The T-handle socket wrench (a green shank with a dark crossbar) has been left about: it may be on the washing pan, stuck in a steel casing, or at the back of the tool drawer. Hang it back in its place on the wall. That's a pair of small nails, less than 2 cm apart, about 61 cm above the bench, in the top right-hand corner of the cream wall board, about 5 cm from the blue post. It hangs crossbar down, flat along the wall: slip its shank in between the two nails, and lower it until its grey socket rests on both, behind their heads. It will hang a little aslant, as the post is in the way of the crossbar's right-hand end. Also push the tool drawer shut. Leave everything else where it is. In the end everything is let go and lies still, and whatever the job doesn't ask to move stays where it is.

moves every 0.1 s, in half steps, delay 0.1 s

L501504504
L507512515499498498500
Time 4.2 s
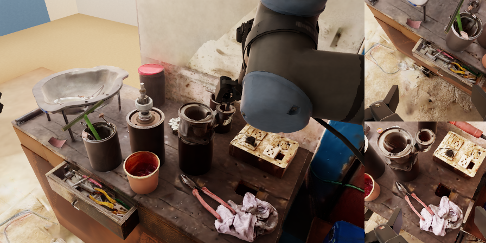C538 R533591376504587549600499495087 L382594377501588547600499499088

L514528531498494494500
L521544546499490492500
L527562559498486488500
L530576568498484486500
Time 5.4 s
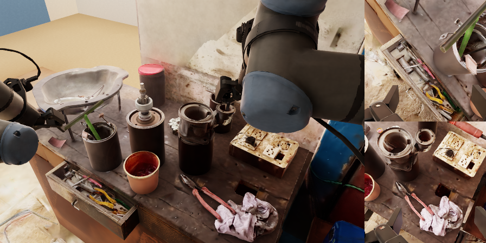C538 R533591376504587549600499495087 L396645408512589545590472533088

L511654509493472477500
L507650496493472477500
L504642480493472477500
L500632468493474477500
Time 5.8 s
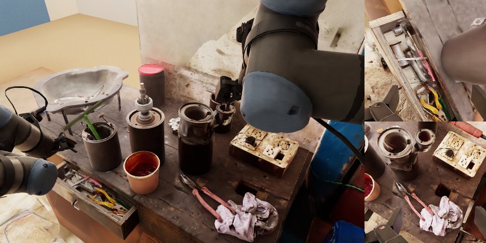C538 R533591376504587549600499495087 L398672408517588544578460549088

L500620460491474478500
L498606453491476480500
L496592449491476480500
L493578446492478482500
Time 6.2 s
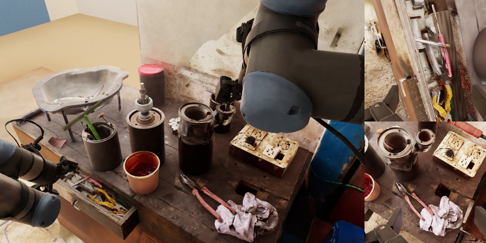C538 R533591376504587549600499495087 L398692400522588543564454562088

L494566447493480483500
L495554451494484487500
L497542457496486489500
L497532463496488489500
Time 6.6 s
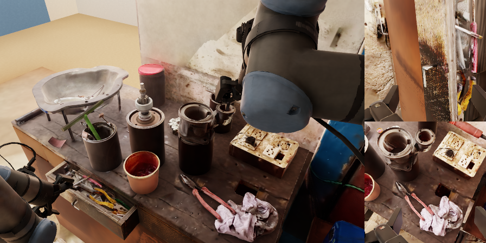C538 R533591376504587549600499495087 L397702392525587542552451570088

L497522471498490492500
L498514482496494495500
L499506492
hold
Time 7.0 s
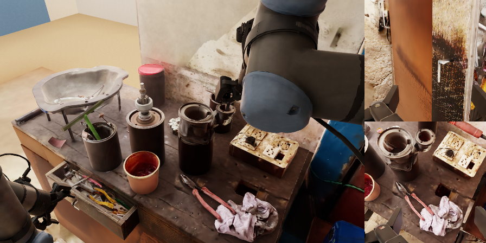C538 R533591376504587549600499495087 L397705388527587542547450573088

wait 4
R497498505501502502500
R495498510499506504500
R491494518501508508500
R488492523501512510500
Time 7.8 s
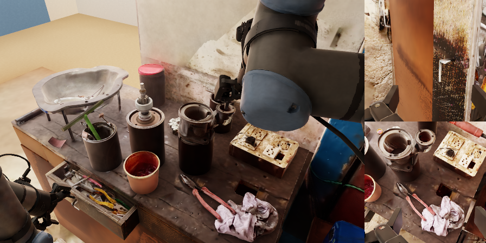C538 R533591376503587549600500493087 L397705388527587542546450573088

R484490530502514512500
R480492536500518515500
R477490539499518517500
R472490543498522520500
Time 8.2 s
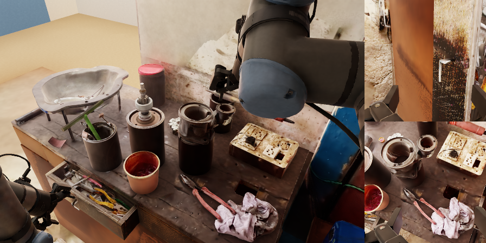C538 R529589382500587549598510482087 L397705388527587542546450573088

R467490548498524521500
R464494553498526521500
R461494556499526523500
R454496561497528524500
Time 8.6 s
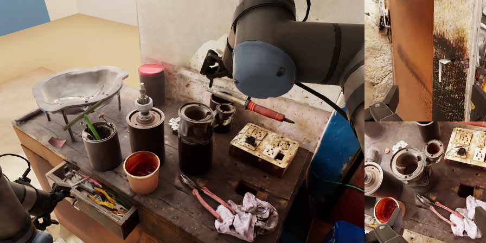C538 R524588390496588548593521469087 L397705388527587542546450573088

R448498562496530527500
R443500564494532527500
R439502566495534529500
R433506567493536530500
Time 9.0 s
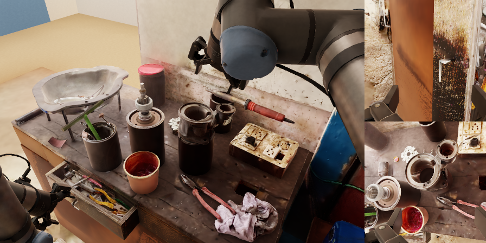C538 R513588403490588546578536449087 L397705388527587542546450573088

R429510569492536528500
R423512568490536528500
R419516568490536528500
R414522565488538529500
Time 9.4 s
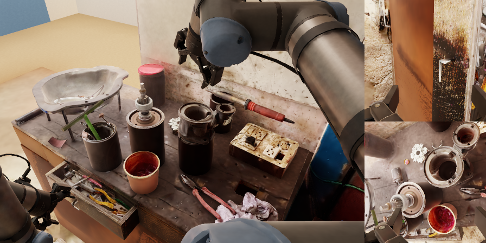C538 R500590415484589544557544430087 L397705388527587542546450573088

R409526563488538529500
R404530560486538528500
R402532556486538528500
R399536553485538526500
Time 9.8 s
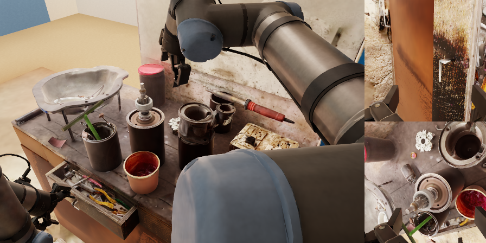C538 R485595424480589541533546417087 L397705388527587542546450573088

R396538550485538526500
R395542546483536524500
R396544541483536524500
R396548535484534522500
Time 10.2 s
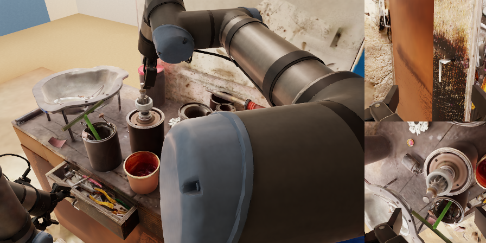C538 R464603434474589536502538408087 L397705388527587542546450573088

R396548529484534522500
R397550524483532520500
R400550521483532520500
R405550518484530516500
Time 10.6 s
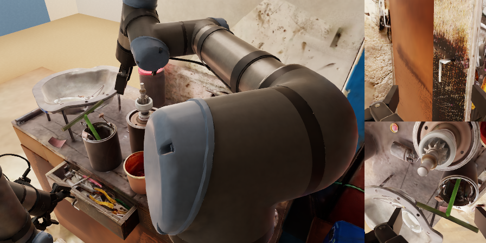C538 R448611438470589533481528406087 L397705388527587542546450573088

R410548514484528516500
R415546510485526513500
R420544506485524513500
R427542502487522511500
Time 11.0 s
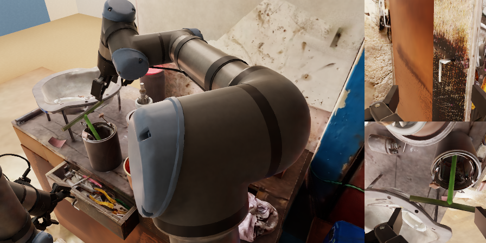C538 R432620440467590530462516409087 L397705388527587542546450573088

R435538502488520510500
R444534501490516509500
R452528501492514507500
R462524499494512506500
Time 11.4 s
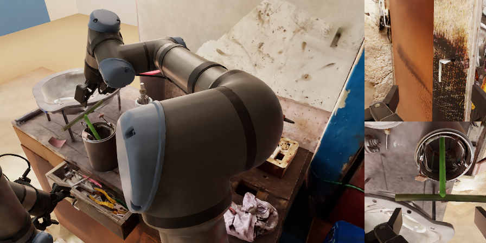C538 R420627440465590527450506413087 L397705388527587542546450573088

R472518498495508504500
R484512501
R492506501
R497504499
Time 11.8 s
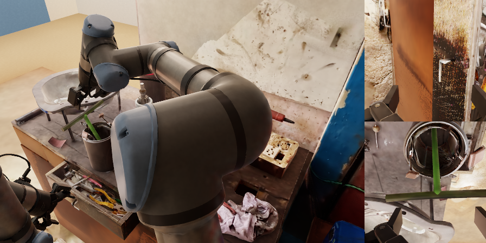C538 R416629440464590526447504415087 L397705388527587542546450573088

hold
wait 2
R500510500500502500460 L508506499502500499460
R500516500500502500460 L517512501506500498460
R498522501500500500460 L525516500505500496460
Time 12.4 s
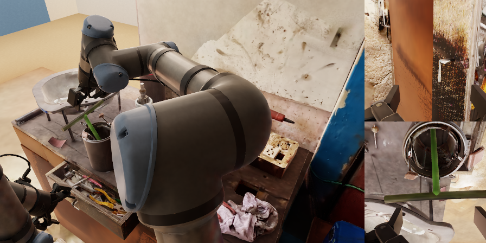C538 R416631440465590526446503416071 L398706388527586543546449573070

R498522501500498500460 L525516498505500496460
R498524501501498502467 L525516498505500496460
R498524501503500501478 L525516498506502498460
R498524501503500501492 L525516500505500496471
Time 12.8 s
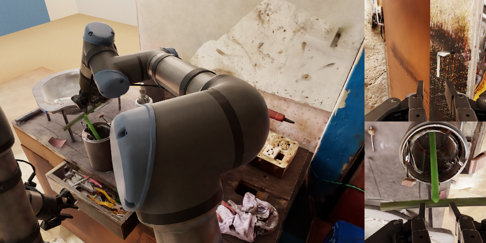C538 R416635439464590525447503415023 L402709388529584546545445571014

R499522503 L525516498505500496486
R499522503 L525518498505500496500
R497524503 L523516499505500496500
R497524503 L524516503505500496500
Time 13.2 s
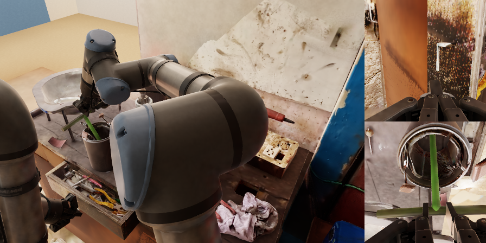C538 R416639439464590526447503415023 L407712388531581549544442569000

R495524504 L525514507505500496500
R495524504 L523510514506500498500
R493524504 L521504519506500498500
R493522504 L515500520505500496500
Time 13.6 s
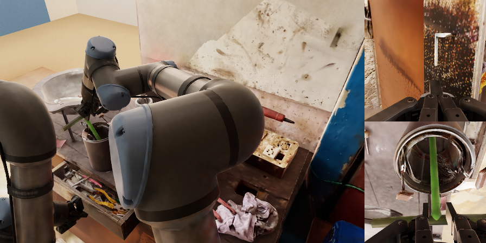C538 R415644440464590526447503415023 L411714390533579552543439567000

R494520506 L514500519
R494518506 L511500515
R494518506 L509500514
R492518507 L513496521504500499500
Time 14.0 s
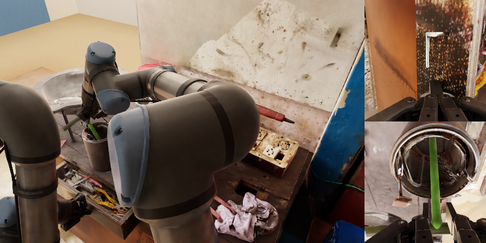C538 R414648440464590526447503415023 L413715393534578552542438566000

R492516507 L517496528
R494512506 L516496524
R495506506 L515498522
R495506506 L515498520504500499500
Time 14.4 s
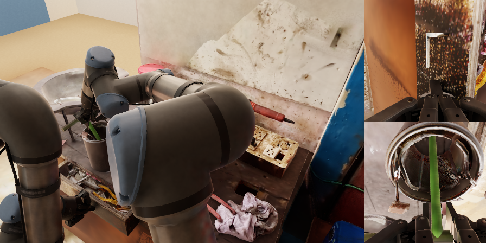C538 R413650441464590526447503415023 L415715396534578553542437566000

R495506506 L516496524
R495506506 L515496520
R495504506 L512498519501500497500
R495504506 L514496519
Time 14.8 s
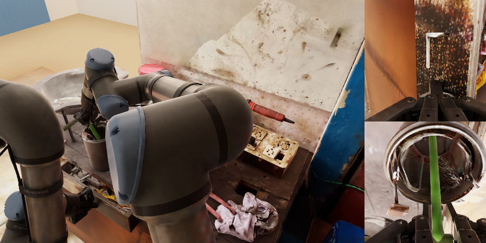C538 R412652441464590526447503415023 L417715399534577554541436565000

R495502506 L512496517
R497502505 L511498515
R497502505 L509496516504500499500
R497502505 L509496514
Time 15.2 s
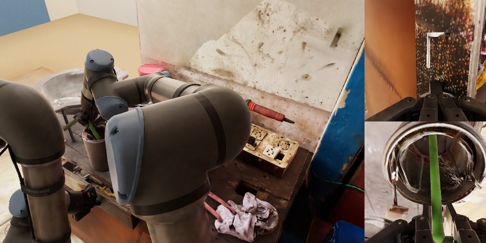C538 R412653442464590526447503415023 L419715402535576554541435564000

R497502503 L508496512
R497500503 L508498512
L507498510
L507496508
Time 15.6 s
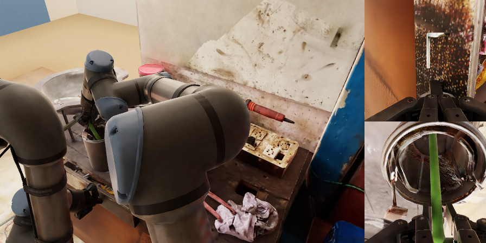C538 R412653442464590526447503415023 L420715404535576555541435564000

L507496508
R499500503 L507496508
L507496508
L506496506
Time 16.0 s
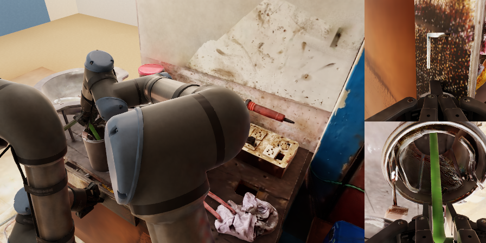C538 R411653442464590526447504415023 L420715405535576555541435564000

R499500503 L506496506501502497500
R499502503 L507496508
L507496508
L504496507
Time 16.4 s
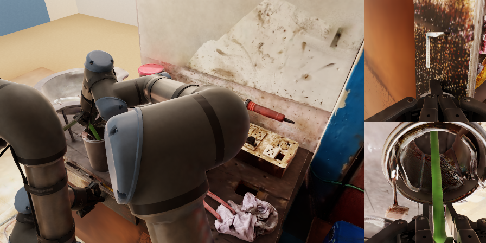C538 R411653443464589526447504415023 L421714406536575555540434563000

L504496507
L504496507502500499500
R500502500 L505496509
R500504500 L504496507
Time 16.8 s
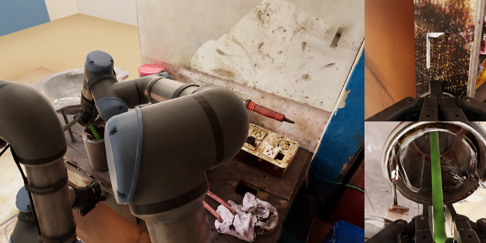C538 R411653443464589526447504415023 L422714407536575555540434563000

L506498506
L503498503
L503498503
hold
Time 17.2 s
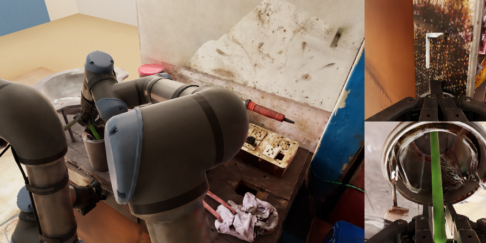C538 R411654443464589526447504415023 L422714408536575556540434563000

hold
R500500500500498500476 L503498503
R500500500500498500476 L504498505
R503494497501498504478 L504498507
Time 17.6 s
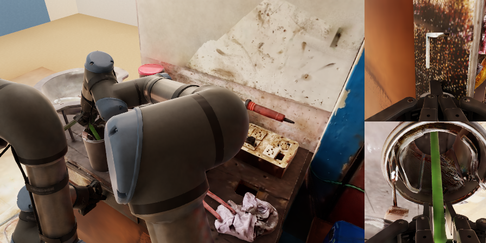C538 R411654443464589526448504415014 L422714408536575556540434563000

R507490496502500508486 L504498507
R512482492506500513486 L504498505
R515476493509500516486 L504496505
R515466493510500518490 L503496503
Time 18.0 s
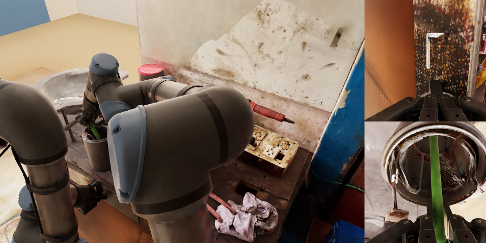C538 R412653442459587528448503415014 L423715408536575556540434563000

R511460496509500516490 L503496503
R509460495509500514490 L503498503
R511462494509500514490 L503498503
R511460494509500514490 L503496503
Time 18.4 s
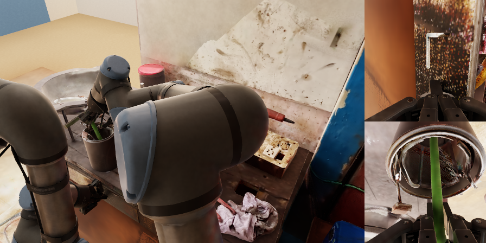C538 R415648440451581532447502415014 L423714409536575556540434563000

R511458496509500514490
R508468498507500510490
R508468498506500511490 L502498499
R507464496506500511490 L499498498
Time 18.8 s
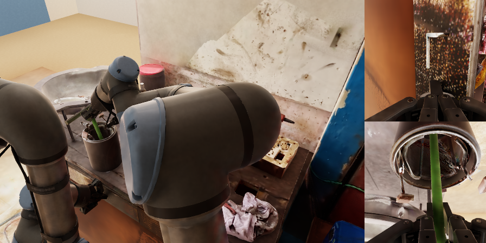C538 R416643439445576535447501415014 L423714409536575556540434563000

R509456495508500512490
R507462496507500510490 L499498496
R508462498507500508490 L496500493
R506460498504500507490 L495500491
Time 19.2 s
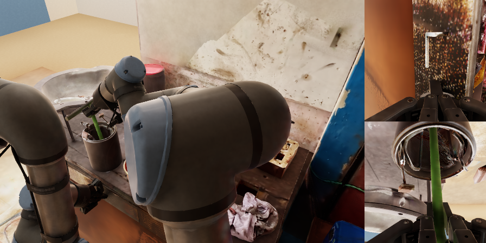C538 R418638438441571537447501415014 L423714409536574556540433563000

R505456496504500507490 L493502490
R505458496505500509490 L493502490
R503466497504500507490 L493502492
R504466499504500505490 L493500490
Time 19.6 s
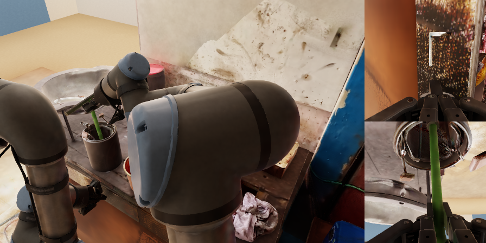C538 R419632438438568539447500415014 L422714407536574556540433563000

R501462497 L491498486
R501456497503500503490 L488498483
R501456497504500505490 L488498483
R501468497 L492498488
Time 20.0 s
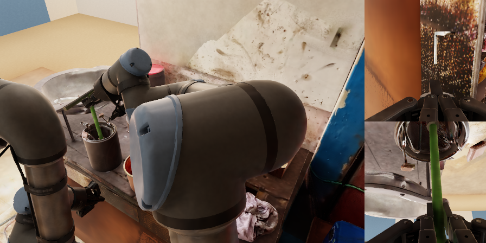C538 R419628437437567540447500415014 L421714405536574556540433563000

R502466499 L492496488
R501466497 L489494487
R501458497503500503490 L488490481
R501458497 L488490481
